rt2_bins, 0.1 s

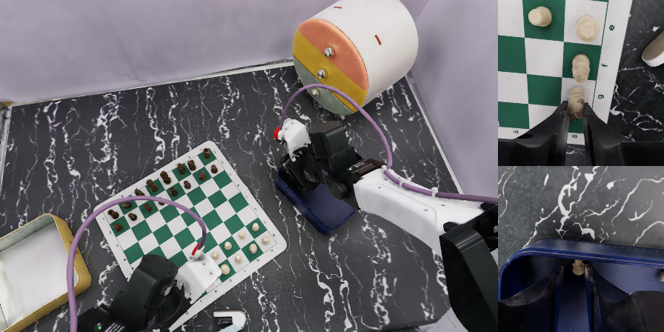R 415 -158 24, 51 39 -77, 60 -80 0, 23. L 183 139 42, 23 -38 -90, -86 -51 -1, 15. Camera 144 2 754, 39 -7 -92, -18 -98 0

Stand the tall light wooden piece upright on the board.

0 128 129 128 127 128 128 192 128 128 128 128 128 128 255
